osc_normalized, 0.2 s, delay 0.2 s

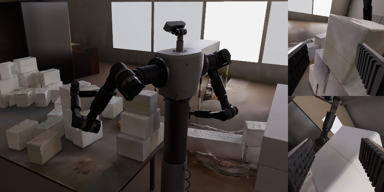R 188 -91 378, -4 91 40, 68 -27 68, 48. L 465 181 439, -31 -95 -11, -94 28 21, 48. Camera -1026 1155 1064, 72 -61 -34, -65 -76 0

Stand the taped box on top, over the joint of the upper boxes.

done
